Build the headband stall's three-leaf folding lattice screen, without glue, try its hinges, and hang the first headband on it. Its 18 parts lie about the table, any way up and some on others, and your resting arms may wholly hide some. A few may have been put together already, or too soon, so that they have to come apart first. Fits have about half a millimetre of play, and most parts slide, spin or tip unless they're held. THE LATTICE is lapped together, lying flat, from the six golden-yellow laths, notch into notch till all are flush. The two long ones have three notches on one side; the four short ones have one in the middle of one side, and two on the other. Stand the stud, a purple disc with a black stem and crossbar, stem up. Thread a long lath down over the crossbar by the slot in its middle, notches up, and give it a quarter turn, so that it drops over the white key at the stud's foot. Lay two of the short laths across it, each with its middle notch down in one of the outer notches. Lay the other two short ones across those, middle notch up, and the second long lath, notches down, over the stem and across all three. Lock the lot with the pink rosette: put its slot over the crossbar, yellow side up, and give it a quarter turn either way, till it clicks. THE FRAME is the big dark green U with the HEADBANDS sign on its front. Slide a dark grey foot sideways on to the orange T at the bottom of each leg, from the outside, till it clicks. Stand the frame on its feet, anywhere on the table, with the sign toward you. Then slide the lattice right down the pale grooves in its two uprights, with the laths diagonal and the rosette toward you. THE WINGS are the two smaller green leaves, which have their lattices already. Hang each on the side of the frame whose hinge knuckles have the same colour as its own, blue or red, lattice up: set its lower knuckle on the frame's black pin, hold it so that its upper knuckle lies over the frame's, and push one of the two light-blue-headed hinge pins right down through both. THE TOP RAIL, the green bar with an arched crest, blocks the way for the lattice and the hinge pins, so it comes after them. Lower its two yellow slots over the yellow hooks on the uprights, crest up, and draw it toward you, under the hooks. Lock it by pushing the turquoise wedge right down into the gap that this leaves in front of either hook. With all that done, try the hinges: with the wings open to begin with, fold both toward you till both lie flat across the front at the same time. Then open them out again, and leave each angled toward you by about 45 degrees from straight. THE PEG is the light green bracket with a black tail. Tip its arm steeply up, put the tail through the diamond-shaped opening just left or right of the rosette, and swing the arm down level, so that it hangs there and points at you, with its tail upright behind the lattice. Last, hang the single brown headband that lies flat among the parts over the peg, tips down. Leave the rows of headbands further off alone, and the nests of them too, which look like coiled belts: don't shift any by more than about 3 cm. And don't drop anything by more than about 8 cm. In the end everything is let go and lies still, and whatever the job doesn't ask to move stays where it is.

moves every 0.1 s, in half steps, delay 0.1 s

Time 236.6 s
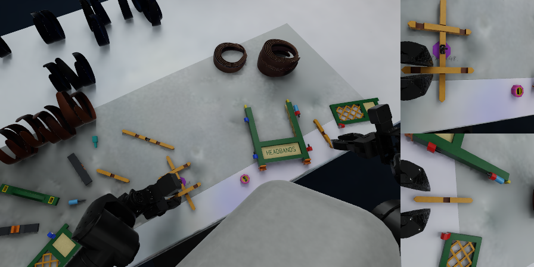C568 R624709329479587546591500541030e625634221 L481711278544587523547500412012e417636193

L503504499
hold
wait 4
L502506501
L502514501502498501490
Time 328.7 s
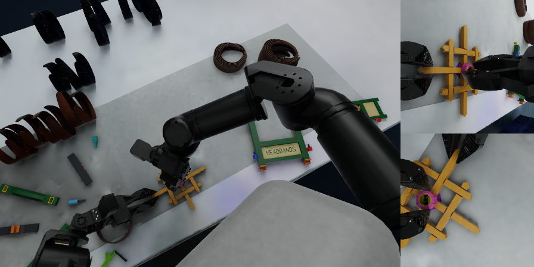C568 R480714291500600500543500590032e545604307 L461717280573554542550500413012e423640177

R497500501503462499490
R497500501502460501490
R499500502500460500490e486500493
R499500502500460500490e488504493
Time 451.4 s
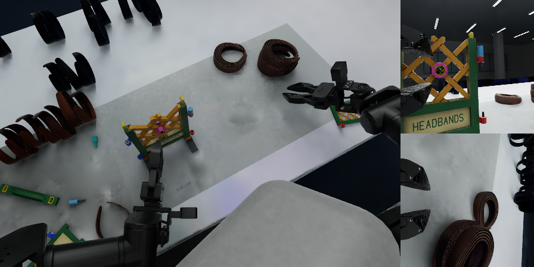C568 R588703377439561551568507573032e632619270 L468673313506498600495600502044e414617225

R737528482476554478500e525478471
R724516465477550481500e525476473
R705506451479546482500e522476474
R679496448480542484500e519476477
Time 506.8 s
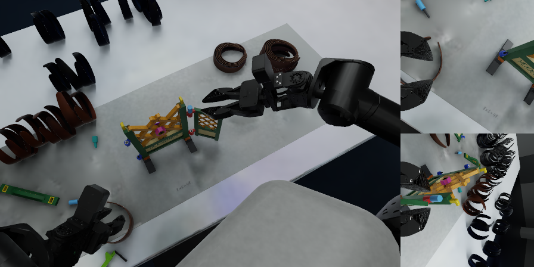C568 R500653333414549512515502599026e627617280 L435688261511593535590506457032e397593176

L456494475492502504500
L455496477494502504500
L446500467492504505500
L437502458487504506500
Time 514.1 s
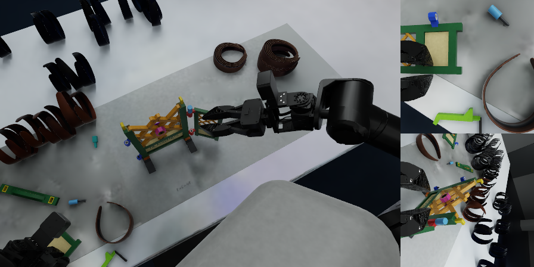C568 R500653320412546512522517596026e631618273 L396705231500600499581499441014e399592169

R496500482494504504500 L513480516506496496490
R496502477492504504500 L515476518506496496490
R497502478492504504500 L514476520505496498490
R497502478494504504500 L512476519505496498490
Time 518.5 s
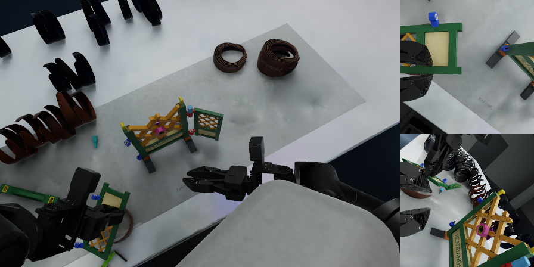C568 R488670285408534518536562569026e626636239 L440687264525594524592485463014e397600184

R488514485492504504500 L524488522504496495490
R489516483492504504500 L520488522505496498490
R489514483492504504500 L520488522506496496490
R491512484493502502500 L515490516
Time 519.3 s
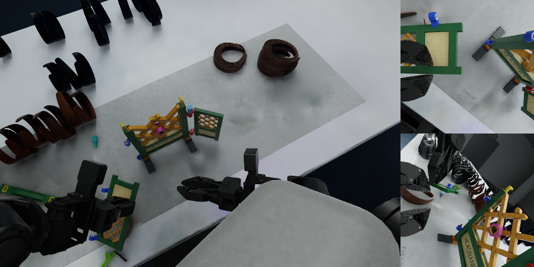C568 R484675280407532520537570562026e622639233 L449684270529591529592481467014e398602187

R487514484492504504500 L519486524503496497490
R487514483492504504500 L522486523504496495490
R491510488495502502500 L514488520505496498490
R490510488495502502500 L513490517505496498490
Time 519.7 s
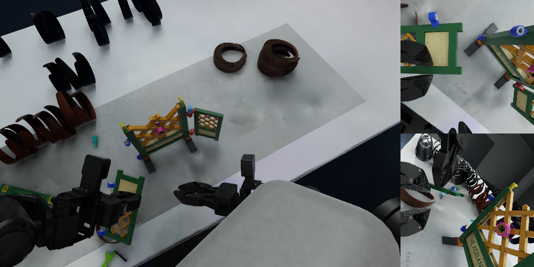C568 R482677277407531521537573558026e620641229 L453682274531590532593479469014e398603189

R488510487493504502500 L521490518504498495490
R485512482492504504500 L525488520504498495490
R487512484492504504500 L522488521503496497490
R488514485493504502500 L518490519503496497490
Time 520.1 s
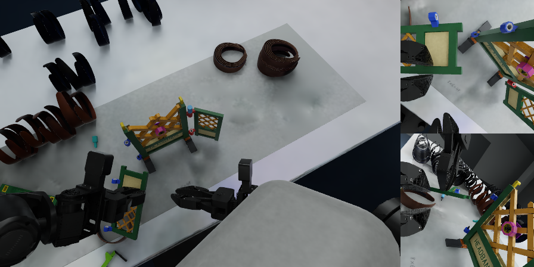C568 R479679275407530522537576554026e617642226 L457680277532588535593477471014e398604190

R488510487493504502500 L518490519504498495490
R490510486495502502500 L515490518503496497490
R491510488495502502500 L515492516
R491510488 L514492514503498497490
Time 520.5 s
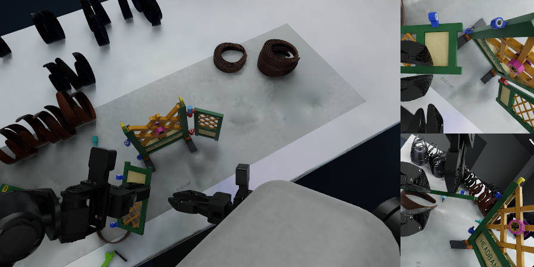C568 R478681273407529523537579550026e615643223 L460678280533587537593476473014e399606192

R491506490495502502500 L514492514e505514504
R491506490 L511494510503498497490e505514504
R493506491495502502500 L513494511
R492504493 L509494510
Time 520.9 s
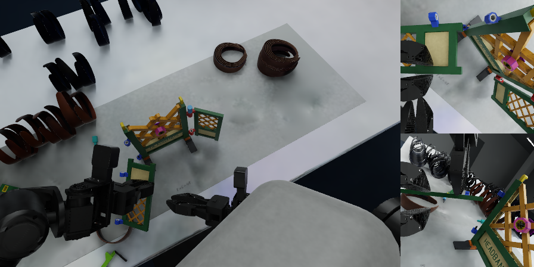C568 R476682271407529523537580547026e614643222 L463678282534585539593475474014e400608193

R494504494 L509494510501498498490
R494504494497502501500 L507494511
R494504494 L505494510
R495504492 L505494508503498499490
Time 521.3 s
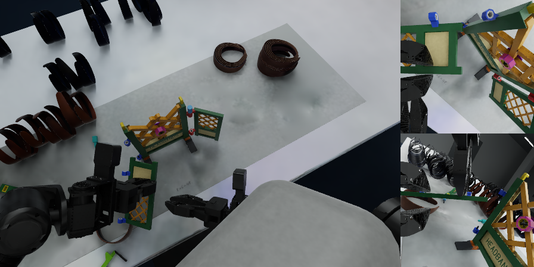C568 R475683270407529524537581545026e613644221 L464677284535585539593474474014e400609194

R496504494497500501500 L505494508
R495504496 L506496506
R493502495497502501500 L508496507503500499490
R494502494 L505496508
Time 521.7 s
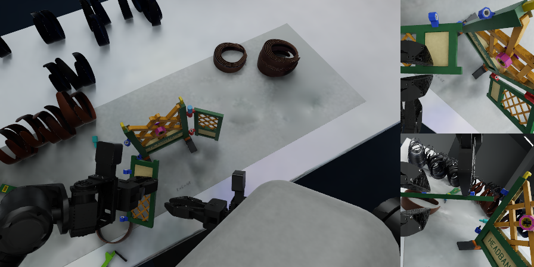C568 R475683269407529524536582544026e612644220 L465676285535585540593474475014e400609195

R494504494497502501500 L506496506
R496506494 L508494507501498498490
R494504494497500501500 L508494507
R496502494 L506496506
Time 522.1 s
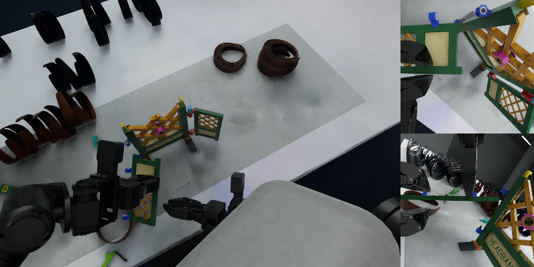C568 R474684269407528524536583543026e611644219 L467676286535584541593473476014e400610196

R495502496 L504498506
R497500497 L501498504
L499496504
L499496504
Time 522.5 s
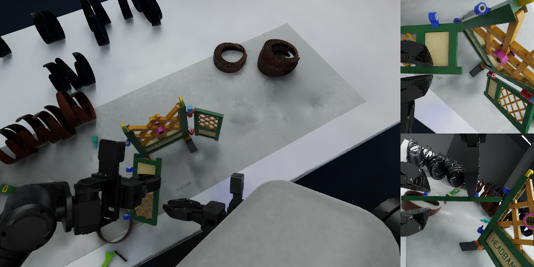C568 R473684268407528524536583542026e610644218 L467676286535584541593473476014e401610196

L499498504
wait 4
R493502502497502501500
R486504503
R483504505
R485504505
R487504502
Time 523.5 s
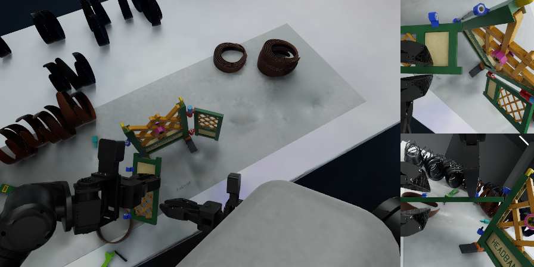C568 R471684269407527525536584541026e608645218 L467676286535584541593473476014e401610196

R489504500e496508516
R491504501e499506519
R493504502
R493504502
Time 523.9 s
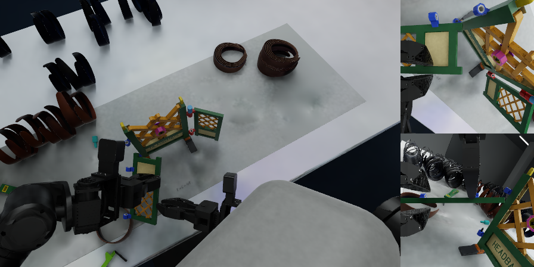C568 R468685269407527525536584541026e607647220 L467676287535584541593473476014e401610196

R493504502
R491504501
R491504501
R493504502e498506516
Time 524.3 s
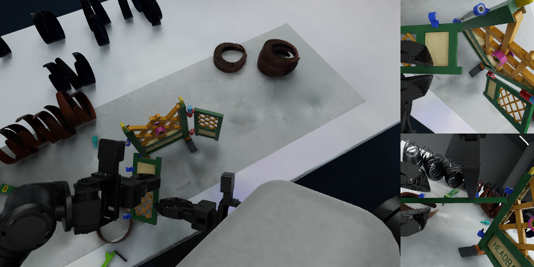C568 R467685269407527525536584541026e606648221 L467676287535584541593473476014e401610196

R493504502e499506519
R493504502
R493504502
R493504502
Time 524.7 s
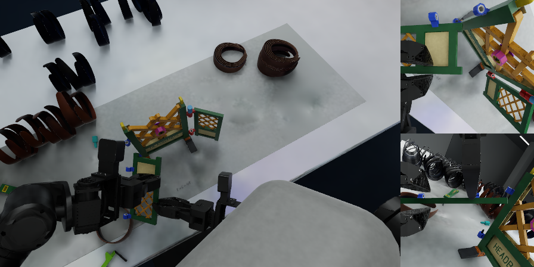C568 R465686270407528525536584541026e605649223 L467676287535584541593473476014e401610196

R493504502
R495504502
R497502501500500500474
R498502499500500500474e504502512
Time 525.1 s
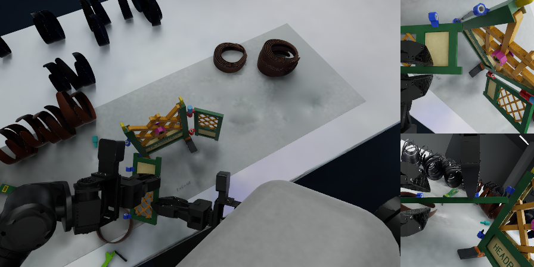C568 R464686270407527525536584541022e604649224 L467676287535584541593473476014e401610196

R501502498500498500482e504500512
R501500498500498500491
R501500498500500500491
R501500498498500499491
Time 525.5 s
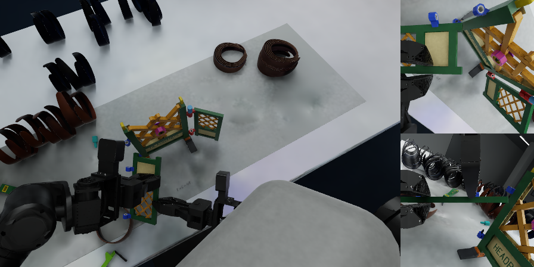C568 R464686270407527525536584541010e604649225 L467676287535584542593473476014e401610196

hold
hold
hold
hold
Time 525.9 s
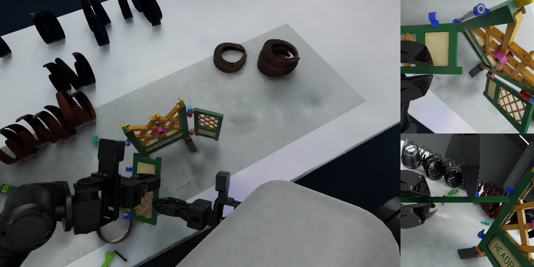C568 R464686270407528525536584541010e604649225 L467676287535584541593473476014e401610196

L500500500501500498514
L500500500501500498512
L500500500500500500510
L499502496
hold
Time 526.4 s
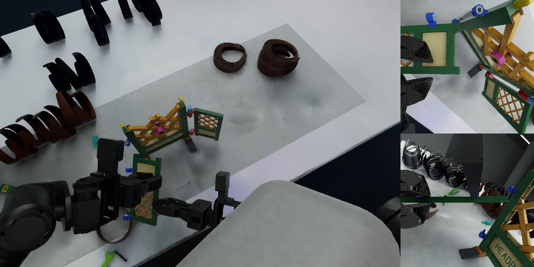C568 R464687270407528524536584541010e604649225 L467675287536583542593473476024e401610196

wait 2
L496490494
L491480488
L486474491
L489480496
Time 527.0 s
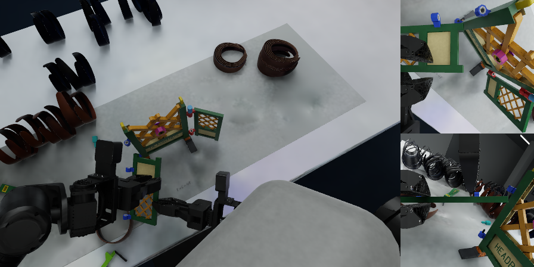C568 R464686270407528524536584541010e604649225 L467673285536584541593472476024e400608195

L489478496
L488474491
Re504500512 L486472493
Re505500515 L489480494
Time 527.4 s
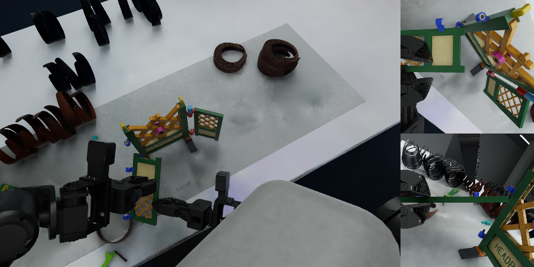C568 R464686270407528524536584541010e604649225 L465669283536584541593472476024e399605193

R501500498497500503491 L482488496502504501508
R502500501489504507491 L475492493501508503508
R505500504486506508491 L466492494502508505506
R505496504486504510491 L468492495503508503500
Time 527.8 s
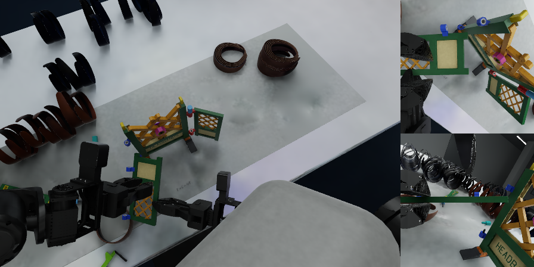C568 R464686270407526524534587537010e605649225 L462667281537584540592473471031e398603190

R505496504486504508491 L468494495503508503500
R504498506486506508491 L468494495501508503500
R503496503486506510491 L468494495501508503500
R505496504486504508491e507498505 L467494497502508505500
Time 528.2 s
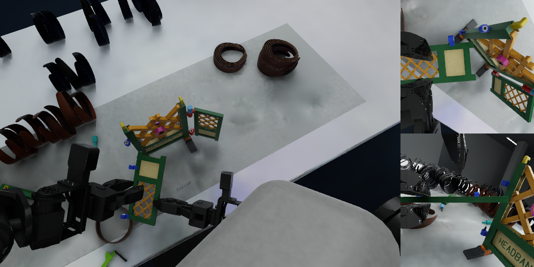C568 R465685270406523525529592527010e605649224 L456666279539584538590474465032e397600188

R505496504486504508491e508498507 L469494493502508505500
R505498504486504508491 L470492493501508503500
R504498501486504508491 L470494493501510503500
R506498502486504508491 L470496495503510503500
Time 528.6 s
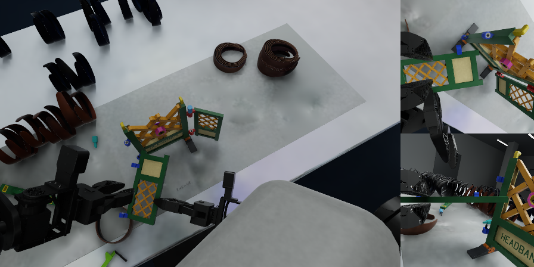C568 R466684271405519525524595517010e605648223 L450666277539585536588477458032e397598185

R505496504486506508491 L468496495503508503500
R505498504486506508491 L470496493501508503500
R505498504486506510491 L470498493501510503500
R504498506486504508491e505500508 L470500493501510504500
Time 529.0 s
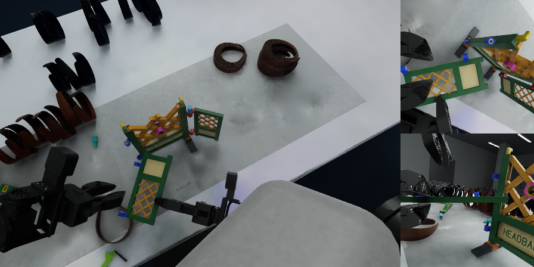C568 R466683271405516527519598508010e605648222 L444666275540585534585479452032e397596183

R504498506486504508491e507500511 L473502492501508504500
R503498503486504508491 L475502493501510503500
R504498501486504508491 L472502494501510503500
R506498502486504508491 L472504494501510503500
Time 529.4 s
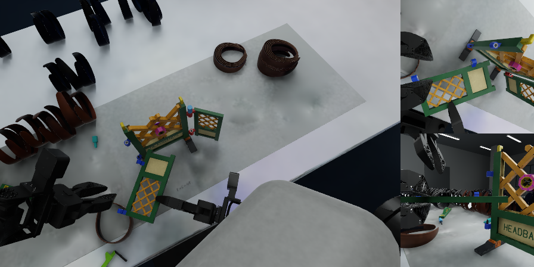C568 R467682272405513528513599498010e606648222 L438666274541586531582481445032e397594180

R505498504486506508491 L472504494501508503500
R504498501486506508491 L470508495501508503500
R504498501486504508491e506500506 L469508497501510503500
R505500504486504508491e507500511 L470508495501508503500
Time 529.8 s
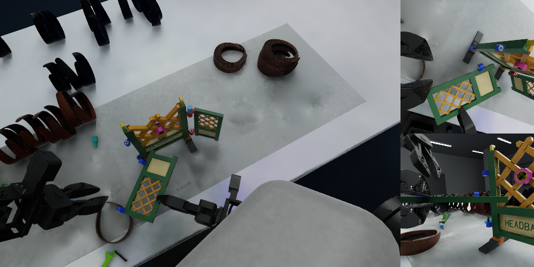C568 R468681272405510530507599488010e606647220 L433667273541586529578483439032e397593178

R505500504486504508491 L472508496501508503500
R504498501486504508491 L472510496501508503500
R504500501486504508491 L472512496499508502500
R503498503486504508491 L470514495499508504500
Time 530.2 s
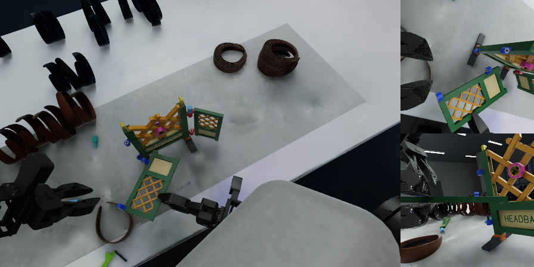C568 R469680273406507532500598479010e606647221 L427669272542587527573485434032e397592177

R505500504485504507491 L472514496501510503500
R505498504486504508491 L475512497501510503500
R503500503486506508491 L472516496499508502500
R503500503486506508491e505500510 L473516499499508502500
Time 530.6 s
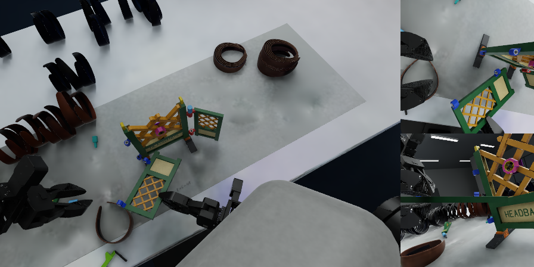C568 R469679274406505534494595470010e606647220 L422671271541588524569488428032e397593176

R503500503485504507491e506500513 L473518499501508503500
R500500500486502508491 L477516498501508503500
R500500500486502508491 L476518496499508502500
R501500503486504508491 L475518499499510502500
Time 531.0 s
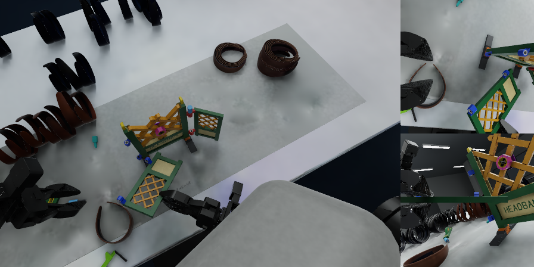C568 R470678274407503537487591461010e606647220 L416674271541588522564489424032e397593177

R501500504486506508491 L475520499499510502500
R501502504485504507491 L477520500501508503500
R501502504485504507491e504502512 L477520500501508503500
R500502506486504508491e503502514 L477520498499510502500e502520505
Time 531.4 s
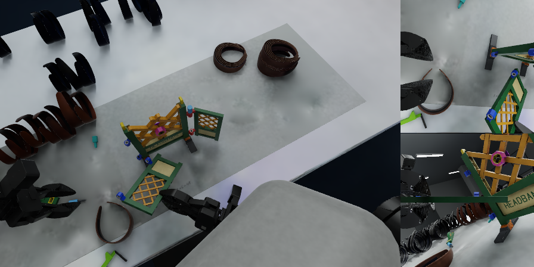C568 R470677275408501540480586453010e605647219 L411677271541589520559491419032e397595178

R496500499487502506491 L477520500499508502500e504522508
R497500501486504508491 L478518503502508501500
R497500503486504508491 L476518502502508501500
R497502503486504508491e498504510 L476520502501508503500
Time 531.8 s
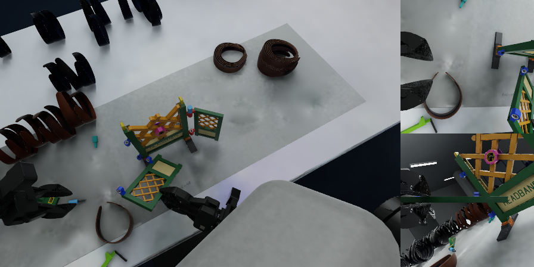C568 R470676276409499542474580446010e604648219 L406681271541590517553492415032e398598179

R497502503486504508491e500504513 L478522501501508503500
R496502501487502506491 L480522501499510502500
R495504502485502505491 L478524501499510502500
R493502502485504507491 L480524503501508503500
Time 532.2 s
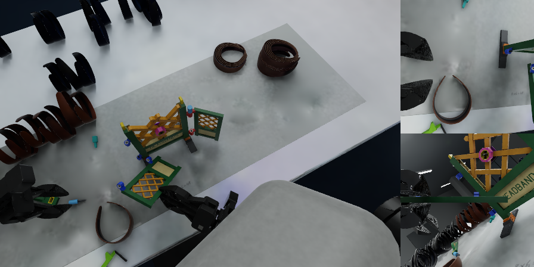C568 R469676277411498545468573440010e604648220 L402685271540590515547494412032e398601182

R495502502486504508491 L478522503501508503500
R495502502486504508491e499506515 L480522501501508503500
R494504504485504507491e501506520 L480522501501508503500
R491502501486502508491 L480524501499510502500
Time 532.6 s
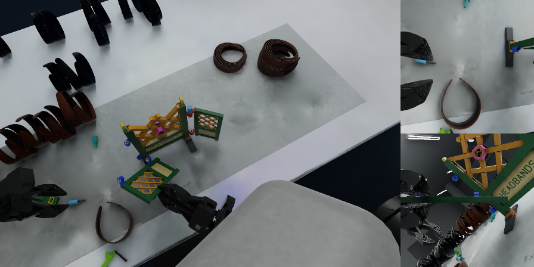C568 R468675279413497548461564434010e602649220 L398689271539591513541495409032e398603185

R493502502486502508491 L482524502499510502500
R495504502486502508491 L482522504501508503500
R495502502486504508491 L480522503501508503500
R494502504487504506491 L482524504501510503500
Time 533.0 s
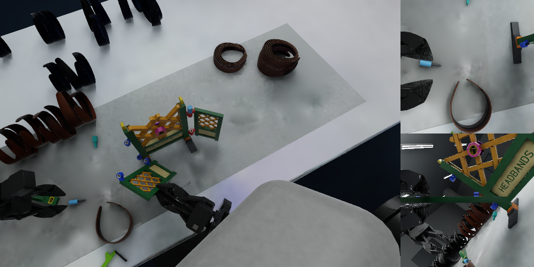C568 R467675279414496551456556429010e601650220 L394694271538592510534496406032e399606188

R494502504485504507491e499506519 L483524505501510503500
R495504502485504507491e502506524 L482524502501510503500
R492502499487502506491 L482524502501510503500
R491500501486502508491 L482524504501508503500
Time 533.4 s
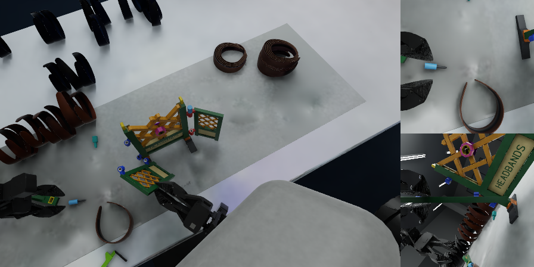C568 R466675281416497554451546426010e600650222 L390699271537592508527498404032e400609193

R492502504486502508491 L483524505501508503500
R492502504486502508491e496506516 L484524503501510503500
R494502504486504508491e498506518 L484526503501510503500
R492504499487502506491 L483524505499508502500
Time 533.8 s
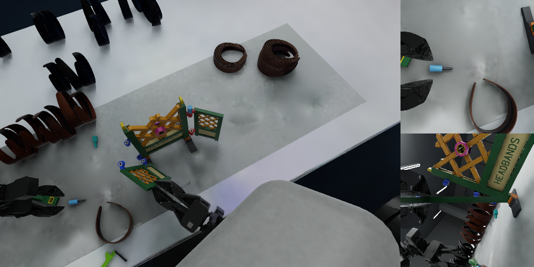C568 R465674282418496557446535424010e598651222 L387704272536593506520499402032e402612199

R494506498488502504491 L483522505499508502500
R494504498492502504491 L490514505
R490504503482504508491e491506512 L495506502
R488502509471506515491e485506507
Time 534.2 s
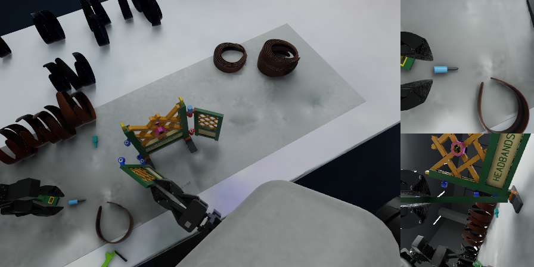C568 R464674283420497560442526423010e597652222 L385708272535593504515499401032e404614205

R488498504481502510491
R490500505488502509491
R488504509486502508491
R488504510487504506491
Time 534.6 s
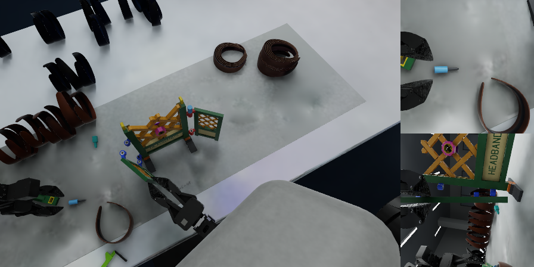C568 R463673285422499562438511422010e594652222 L385708272535593504515499401032e404614205

R490502509487504506491
R491504507487502506491
R494506504493500502491
R495506502
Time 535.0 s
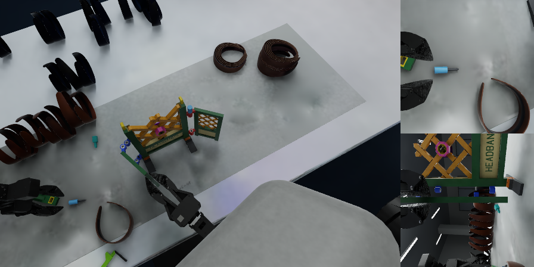C568 R461673287424500565435502424010e591653221 L385708272535593504515499401032e404614205

R494506504
R494506506
R494506506
R494506506498498499491
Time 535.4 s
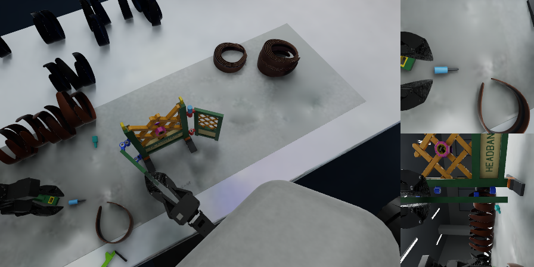C568 R460672288424500565435501424010e591653221 L385708272535593504515499401032e404614205

R494506506
R494506506
R492506504498500499491
R492506504
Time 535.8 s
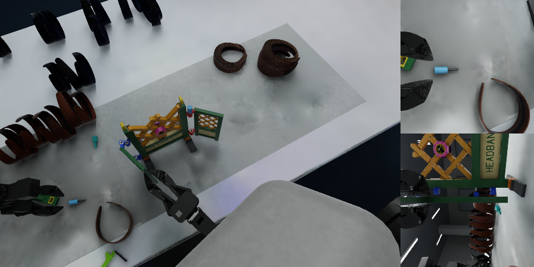C568 R460672290424500565435501424010e590654222 L385708272535593504515499401032e404614205

R494508504
R495508507
R494506506
R495506502
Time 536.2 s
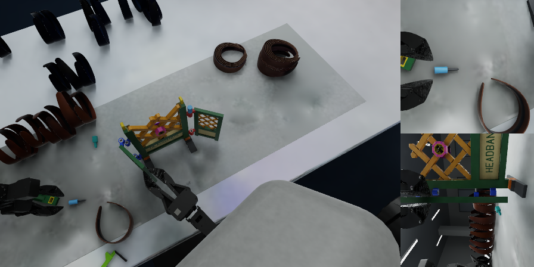C568 R459672291424500565435501424010e589654222 L385708272535593504515499401032e404614205

R496506499
R497508497
R497506497
R497506497
R497504497
R497504497
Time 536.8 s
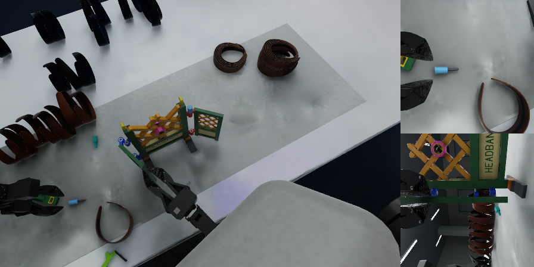C568 R459673292424500565435500424010e588654223 L385708272535593504515499401032e404614205

R499502497
hold
hold
hold
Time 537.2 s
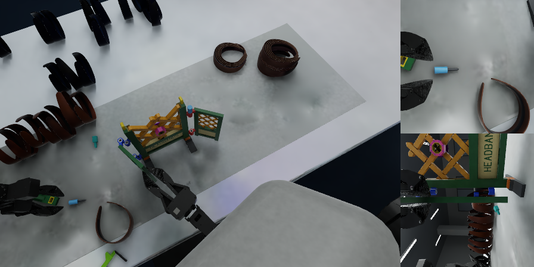C568 R458673291424501565435501424010e588654223 L385708272535593504515499401032e404614205

hold
R504502506
R507504511497500501491
R510504514
R510500514
R505504510
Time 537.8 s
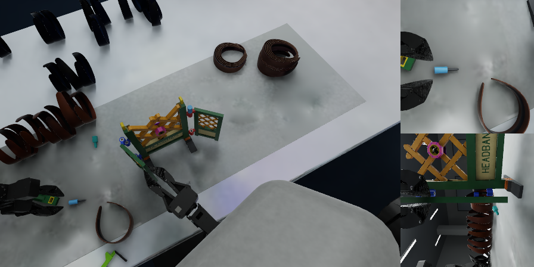C568 R459674292423501564436499423010e589654224 L385708272535593504515499401032e404614205

R502506507
R501508504
R501508503
R501508503e495498490
